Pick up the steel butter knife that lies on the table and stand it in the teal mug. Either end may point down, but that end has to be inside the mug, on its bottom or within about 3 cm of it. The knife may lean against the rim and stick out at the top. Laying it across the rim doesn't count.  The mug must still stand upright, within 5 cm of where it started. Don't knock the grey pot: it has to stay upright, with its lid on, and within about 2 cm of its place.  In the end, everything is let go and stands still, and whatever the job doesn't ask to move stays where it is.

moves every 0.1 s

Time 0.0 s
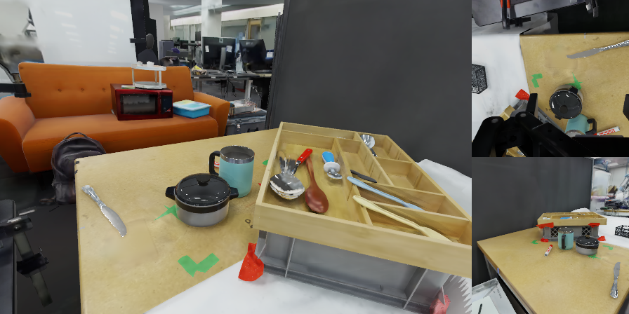C526 R421488345522596481455527585088e353416251

R499512505501503499500
R497524509501506499500
R496537514503511498492
R495545518504514498492
R496547519504516498493
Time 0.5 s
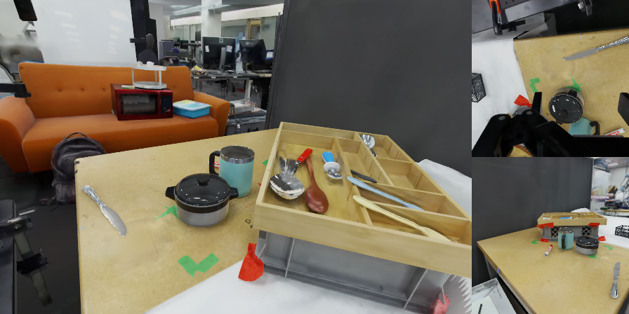C526 R419498348522596480464527589080e354414254

R497547519505518498495
R498547519505519497495
R498541517505518498495
R498541517505519497500
R497542518506521497500
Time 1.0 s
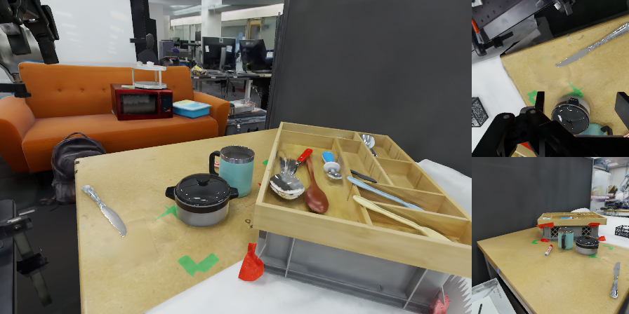C526 R418514354522596480485524596075e356411263

R498535515505517498500
R498538515505518498492
R498540516506521498492
R498533514505517498494
R498537513505519499500
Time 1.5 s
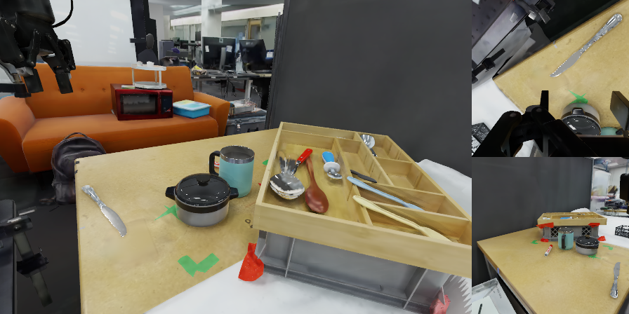C526 R417528358521596480507519598067e361409273

R499540514506521498500
R500531512505517498500
R500535511504517498492
R501538512505519497492
R502532511504516497494
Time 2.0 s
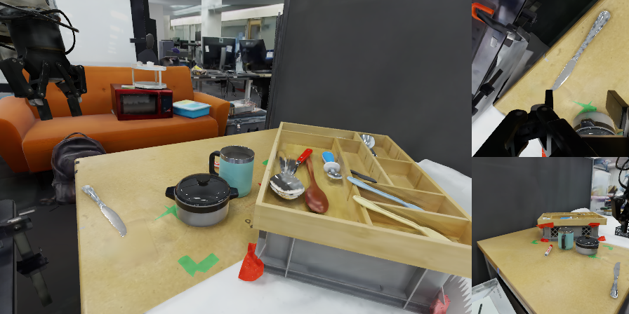C526 R416540361521596481529513595059e368408283

R501537511505517498500
R501541512505519498500
R500534511505516499500
R495531511505515502500
R495524514506513504500
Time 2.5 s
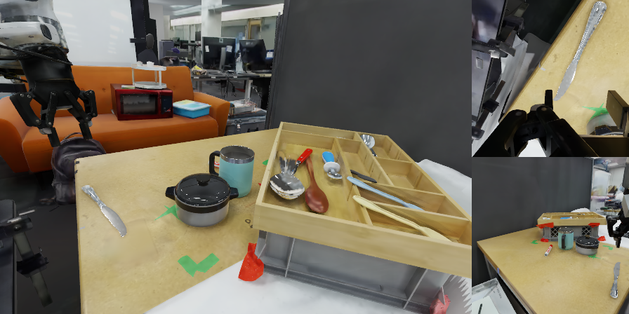C526 R418553361525595480546507589059e387407293

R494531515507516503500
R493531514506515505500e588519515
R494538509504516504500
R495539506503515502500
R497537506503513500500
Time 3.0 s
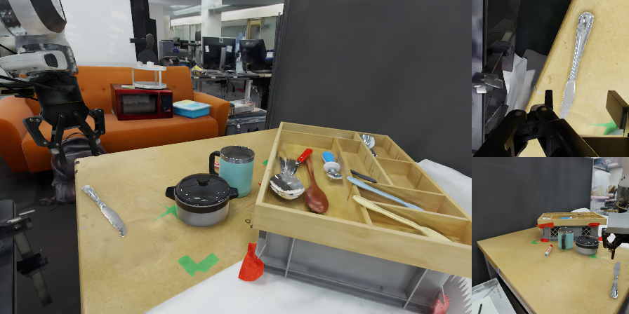C526 R418565363520596482561502580059e414412298

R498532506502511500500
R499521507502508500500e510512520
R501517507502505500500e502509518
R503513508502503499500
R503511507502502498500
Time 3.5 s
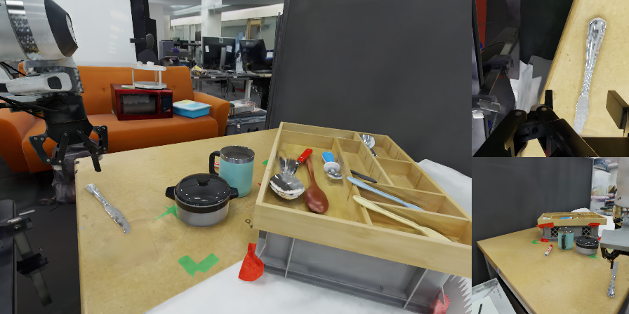C526 R418573363518596481567502575059e420417305

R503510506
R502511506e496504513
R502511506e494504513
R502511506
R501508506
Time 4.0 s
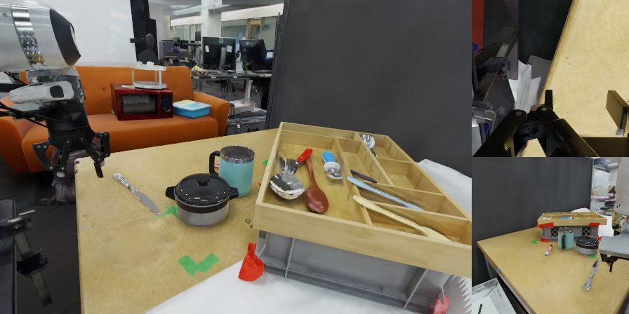C526 R419577362519596481567501574059e420419308

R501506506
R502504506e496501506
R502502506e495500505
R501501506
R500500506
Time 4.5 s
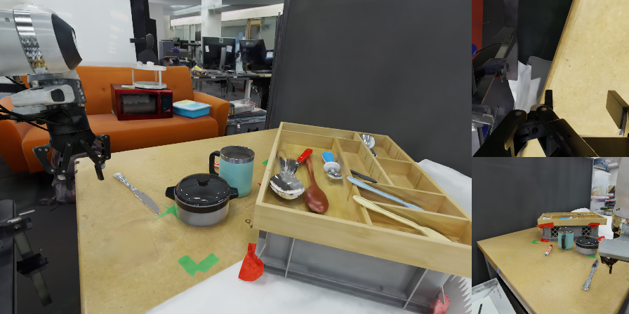C526 R419578363519596481567501574059e419419310

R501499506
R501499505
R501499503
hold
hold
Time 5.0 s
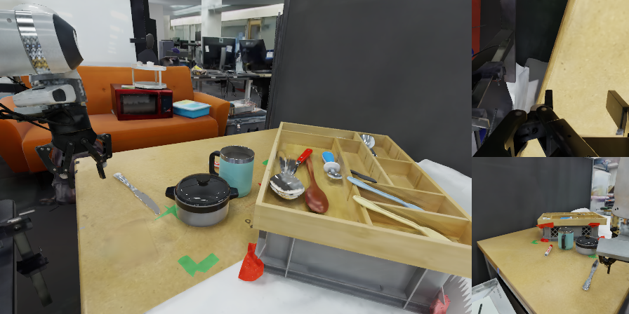C526 R419578364519597483567500574059e419419310

hold
hold
R506498508500500500495
R511497518500500500495
R518497529500500500486
R523498536498500501490e505511515
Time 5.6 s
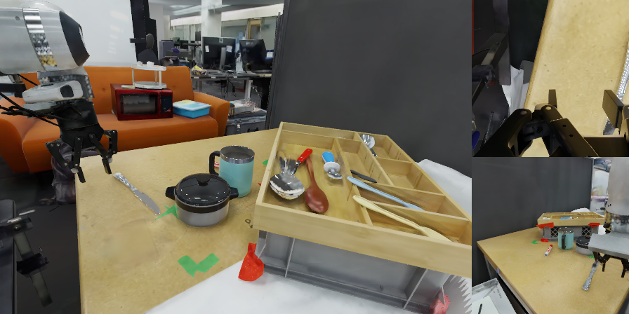C526 R422577370520597485568497573048e419420311

R520501531497499501492e504512517
R521507530496498501495
R519512527496498501495
R515513519495498502500
R513520512495499502500
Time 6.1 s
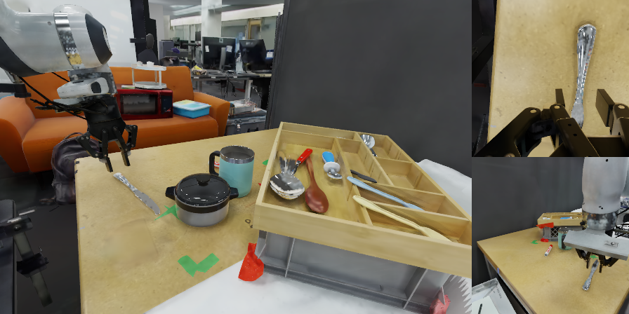C526 R430577381520597486569496572039e420423316

R511523506495499502500e508519520
R508521502496498502500e503515518
R505520500496498502491
R501518500498498502491
R501517499498498502492
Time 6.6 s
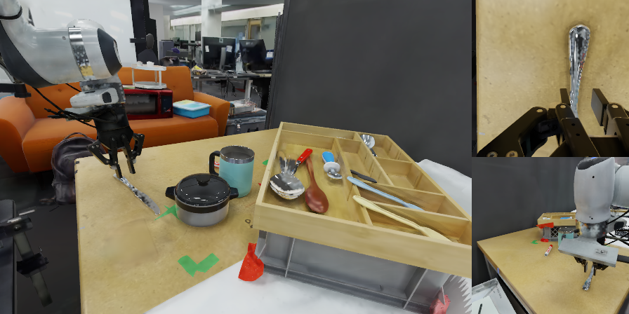C526 R432582382520596483569498572030e421427320

R501516498498498502500
R502516498499498502500e498509512
R502514499e496507511
R501512499499498501500
R499510498498498502500
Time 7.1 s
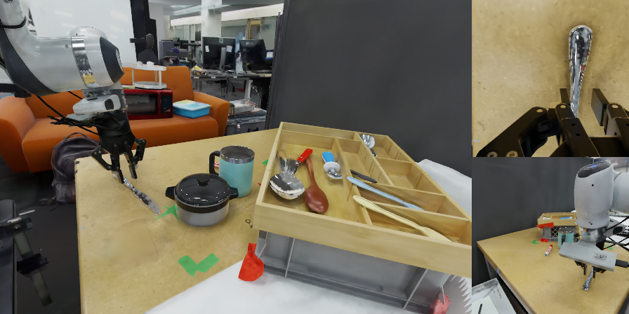C526 R433586382520597484569498572030e420429323

R499509498498498502500
R499510498498498502500
R500510498498498502500e496505508
R500510498498498502500e495505509
R499508498498498502500
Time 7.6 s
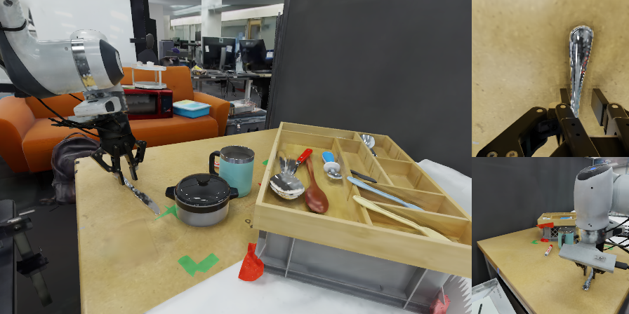C526 R434587382520596483569498572030e419429324

R498507499498498502500
R499506498498498502500
R500506498498498502500
R500506498499498502500
R499505499
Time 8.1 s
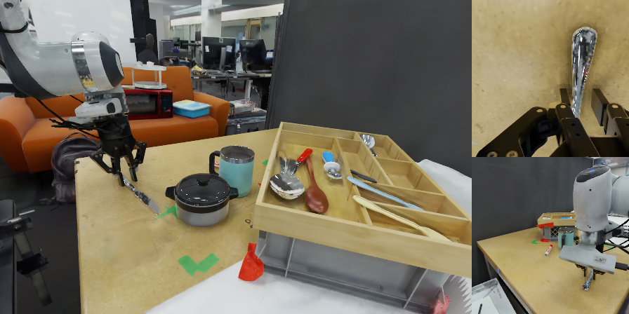C526 R433588382520596483568499573030e418430325

R499503499
hold
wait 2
R500502500
R500504500
R500504500500500500470
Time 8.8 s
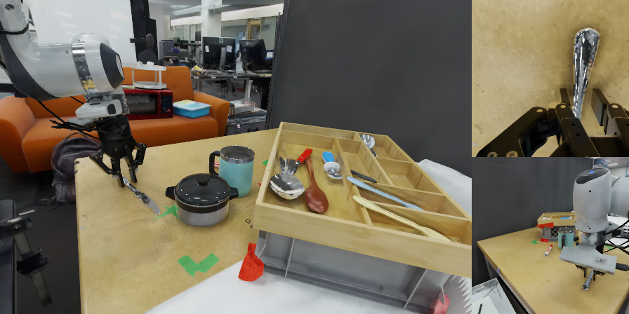C526 R433588381519597482568500574028e418430325

R500504500500500500470
R499504499500500500473
R498501498500500500483
R498499497500500500487e497498499
R498498497500500500487
R498499497500500500487
R498499497
R498498497
R498498497
R498498497
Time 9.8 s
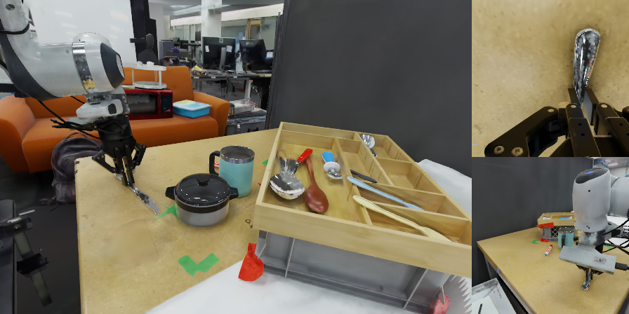C526 R433588382519597483568500574013e418430325

R497487496
R496476495
R496455494501500502490
R497435494503500503490
R501420492505500504490
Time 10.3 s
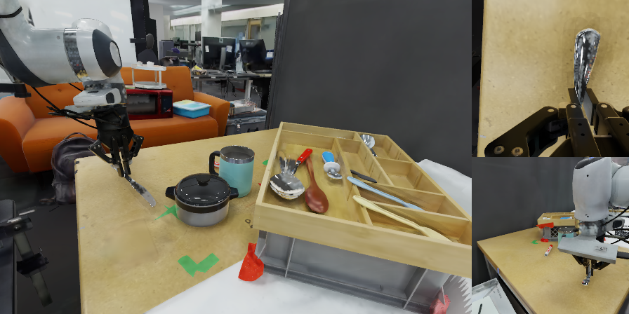C526 R431579384514598485568501573013e415425320

R507413487506500504490
R513413482506499505490
R516416480506499506490
R520420481507499508490
R523424484508499509490
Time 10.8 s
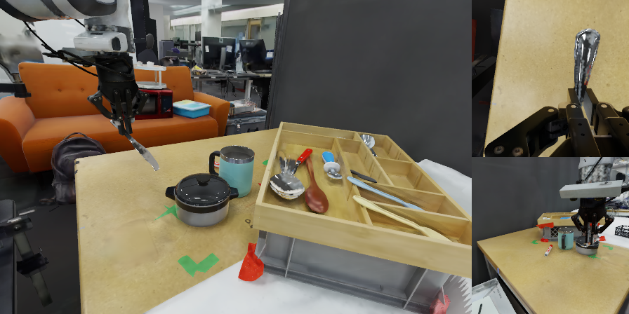C526 R436550384502600498569500573013e406410300

R528428487510499511490
R532432490511499513490
R537438495512498515490
R542442500513498516490
R546450506514498518490
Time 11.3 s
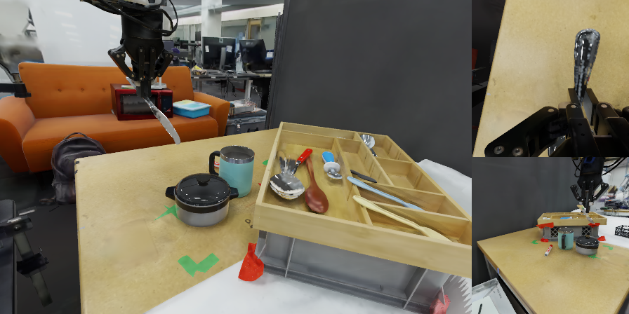C526 R450527384485597518569497573013e399406289

R549456510514498519490
R547466513513498519490
R544474515513498519490
R536483516510497516490
R536488517510497516490
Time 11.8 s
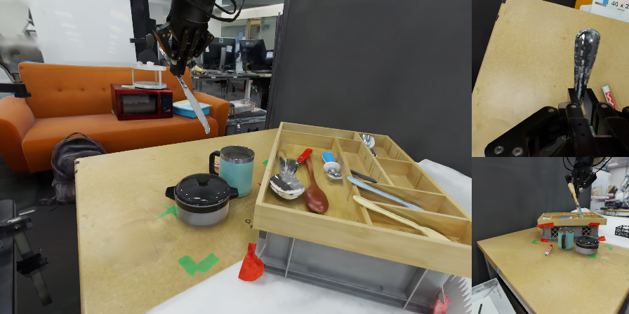C526 R468515387468588535569497572013e408408290

R537489518511497517490
R533490516510498516490
R534493514510498516490
R532495513509497515490
R528496513509497514490
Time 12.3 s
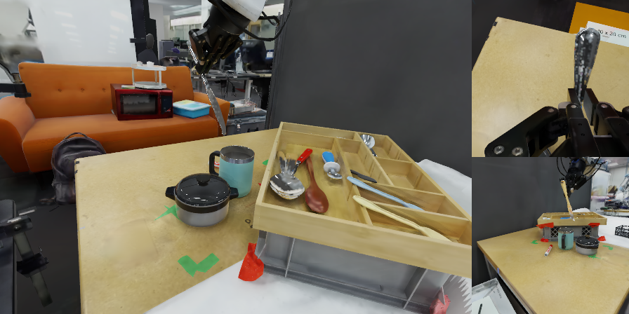C526 R481514392455576546569497572013e423414294

R523496511507497512490
R517498509506498511490
R512499507505498510490
R509500505504498509490
R507499503503497508490
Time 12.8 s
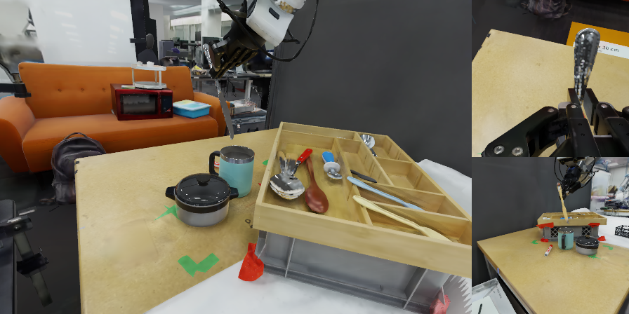C526 R487516395449568552569498572013e433421297

R506499502503497507490
R506498502503498507490
R505498501503498507490
R504497500502498507490
R502495500501498506490
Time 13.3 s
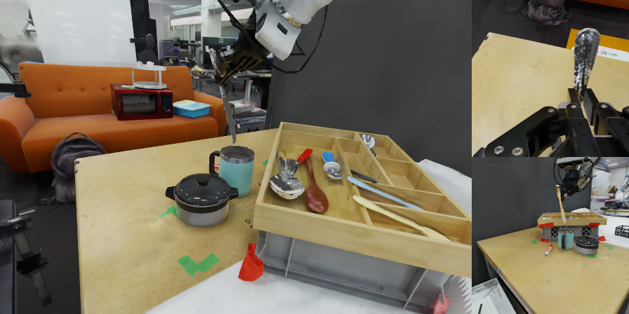C526 R490519396446565554569498572013e437424298

R500493499501498505490
R498491499501498505490
R497490498500498505490
R497491498500498505490
R497491498500498504490
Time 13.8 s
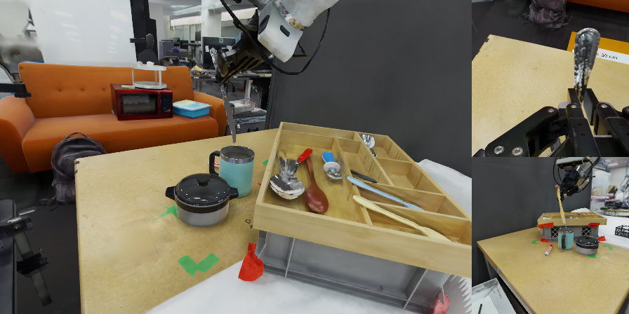C526 R490518396445563554568498573013e438425298

R498493498500499504490
R499496498
hold
hold
R498501500
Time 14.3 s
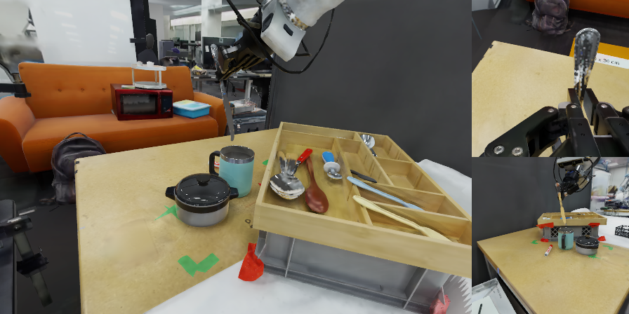C526 R490517396442561554568500573013e439426297

R498501500
hold
R500501498
hold
hold
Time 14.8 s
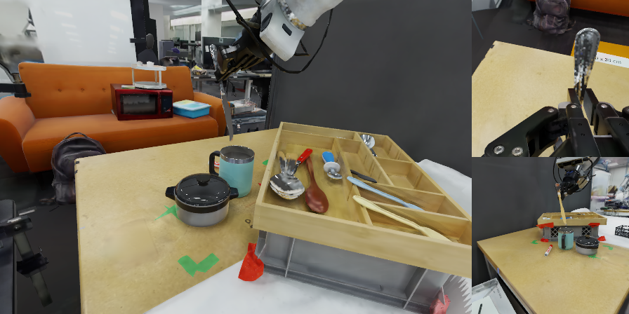C526 R490517396442561553568501573013e440426297

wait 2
R503511498
R505523497
R507537495
R510548494
R509543496
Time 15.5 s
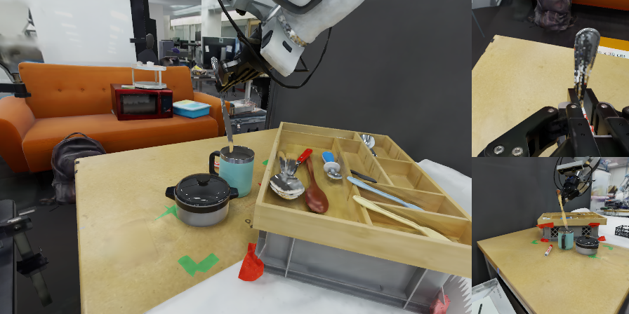C526 R491525394441562552568503573013e442429298

R510544496
R510541496502499497490
R510535497502499497490
R510532498502499497490
R510528498502499497490
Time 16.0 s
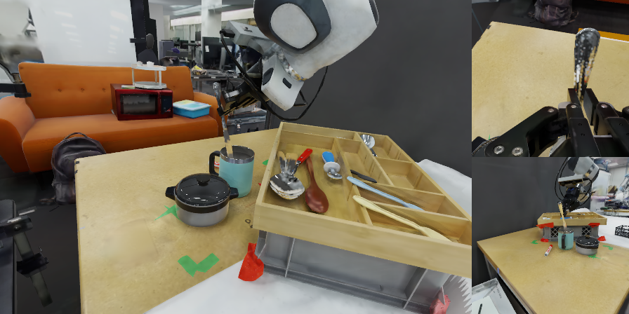C526 R493538392441562552568503573013e447434299

R509525499502499497490
R508522499502499497490
R507517500502499497490
R506515500502499497490
R506514500502499497490
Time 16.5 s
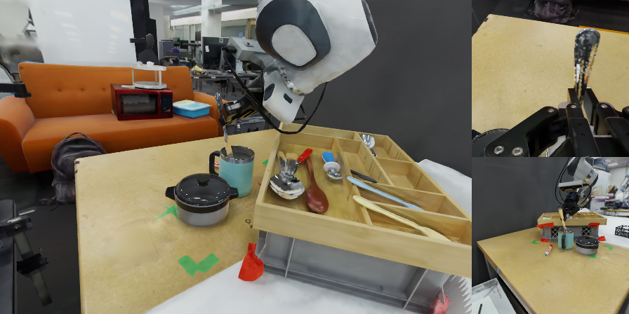C526 R494544391441562552568503573013e449438300

R506514499502499497490
R506515499502499497490
R506516499502499497490
R506514499502499497490
R505511500502499497490
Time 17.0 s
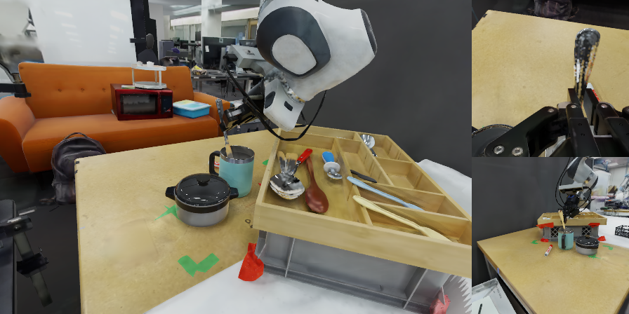C526 R494547391441562552568503573013e451439300

R505508500502499497490
R504506501502499497490
R504505500502499497490
R504506500502499497490
R503505500
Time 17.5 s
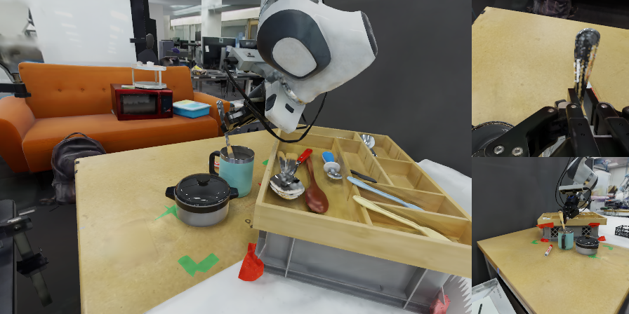C526 R495548391442562553568501573013e451440300

R501504500
R501502500
hold
hold
hold
hold
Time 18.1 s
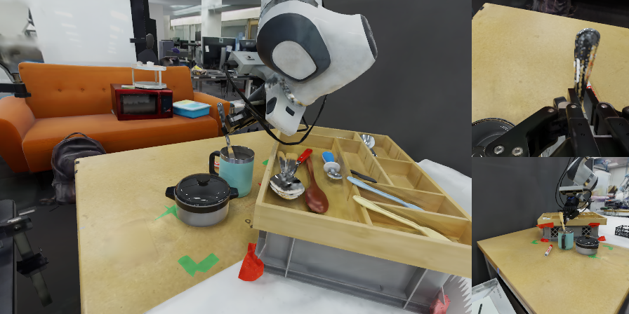C526 R496549391442562553568500574013e451440300

R499499501500500500522
R499499501500500501522
R499499501500500501522
R499499501500500501513
hold
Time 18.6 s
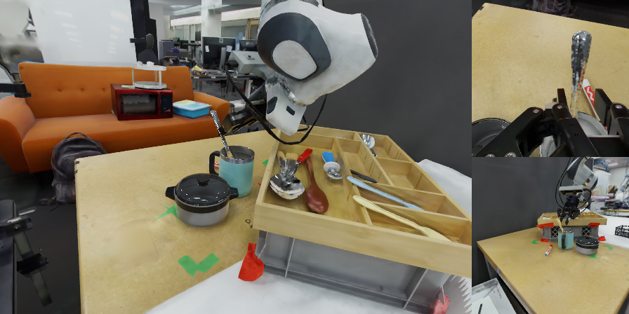C526 R496549391442562553568500574035e451440300

hold
hold
hold
hold
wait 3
R506492495500501500514
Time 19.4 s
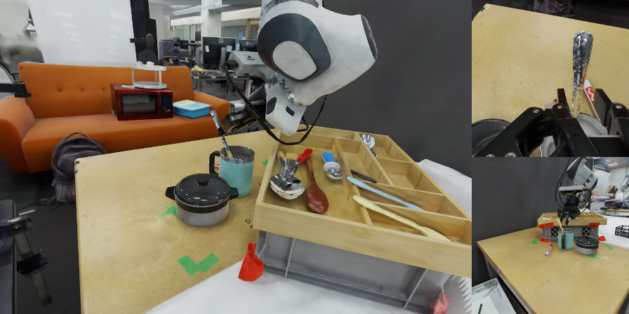C526 R495549391442562553567500574036e451440300

R512484490500501500514
R518468483500501500528
R523455476499501500517
R523441473499501500530
R521433473498500499522
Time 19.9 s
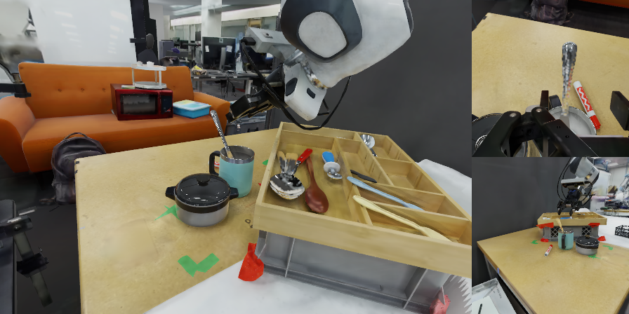C526 R503536387442560555568499573072e451438297

R512450479497499499513
R504471486497499499500
R498491491496499499500
R496502493496499499500
R496505493497500499500
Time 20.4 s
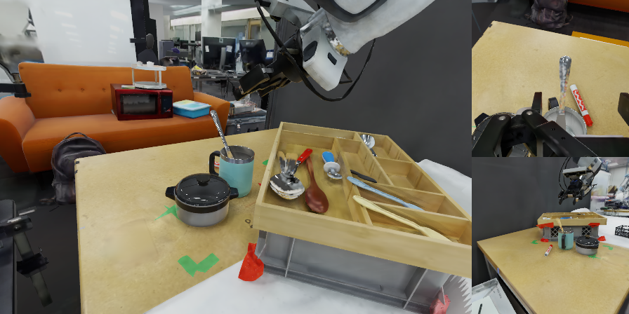C526 R506525384442561555568499573080e449435294

R496504494497500500500
R497503495
R498501496
R499500498
R499499499
